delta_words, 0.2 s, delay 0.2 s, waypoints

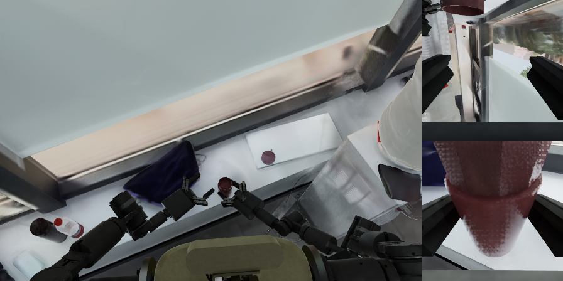R 33 1437 454, -62 47 63, 72 0 70, 67. L -47 1312 441, 76 7 64, -65 0 76, 76. Camera 1518, -2 90 43, 100 2 0

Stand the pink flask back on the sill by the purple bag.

R right 1 down 3 tipaway 0 close 13 L left 1 down 2 tipaway 0 open 1
